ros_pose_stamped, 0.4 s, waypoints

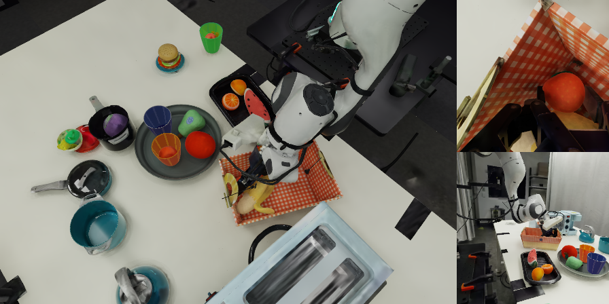R 619 131 29, 40 -14 -91, -91 -15 -38, 47. Camera 849 324 811, -31 -34 -89, -73 68 0
pose: {position: {x: 0.6195, y: 0.1305, z: 0.0293}, orientation: {x: -0.732, y: 0.646, z: -0.201, w: 0.080}}
gripper: {position: 0.0468}

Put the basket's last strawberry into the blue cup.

pose: {position: {x: 0.6187, y: 0.1307, z: 0.0312}, orientation: {x: -0.733, y: 0.646, z: -0.198, w: 0.079}}
gripper: {position: 0.0026}
